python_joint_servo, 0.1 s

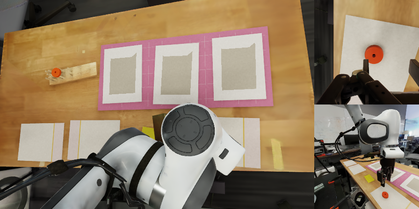R joints 2 11 -22 -145 5 154 57, 423 -167 83, -3 -1 -100, 99 15 -3, 57. Camera 425 -196 706, 15 26 -95, 2 -96 -26
arm.servo_j([0.031, 0.189, -0.381, -2.530, 0.082, 2.682, 1.002])
arm.gripper.move(0.057)

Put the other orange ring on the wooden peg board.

arm.servo_j([-0.007, 0.153, -0.388, -2.579, 0.109, 2.727, 0.921])
arm.gripper.move(0.056)
